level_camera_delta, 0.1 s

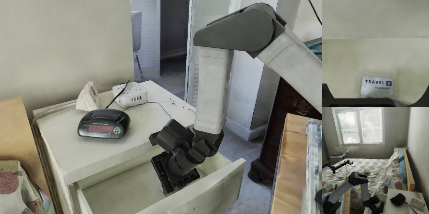R 38 566 535, -31 82 48, 84 0 54, 52. Camera 617, 0 49 87, 100 0 0

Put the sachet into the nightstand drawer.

R502521501499501498494
